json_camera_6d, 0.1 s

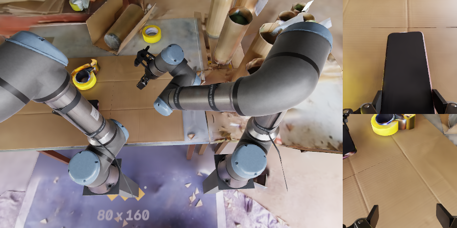R -144 -173 964, -50 15 85, 44 -81 40, 87. L -508 -37 1018, 58 33 74, 8 89 -45, 77. Camera 928, -1 -45 -89
{"right": {"position": [-0.144, -0.173, 0.964], "rotation": [-0.748, -0.573, -0.336, 0.438, -0.806, 0.399], "gripper": 0.087}, "left": {"position": [-0.508, -0.037, 1.018], "rotation": [0.811, -0.320, -0.490, 0.077, 0.888, -0.453], "gripper": 0.077}}

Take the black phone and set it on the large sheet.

{"right": {"position": [-0.145, -0.174, 0.964], "rotation": [-0.748, -0.571, -0.338, 0.436, -0.806, 0.400], "gripper": 0.088}, "left": {"position": [-0.529, -0.013, 1.013], "rotation": [0.807, -0.353, -0.473, 0.122, 0.884, -0.451], "gripper": 0.037}}
